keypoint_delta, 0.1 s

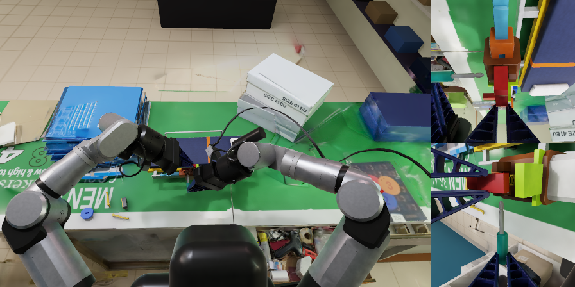R -53 761 367, -70 71 4, 71 70 8, 10. L -55 731 443, 61 79 8, -9 -2 100, 11. Camera 922, 3 81 59, 100 -4 0

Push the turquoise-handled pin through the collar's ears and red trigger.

R500500500507507501493493499 L499498502497504487494503509
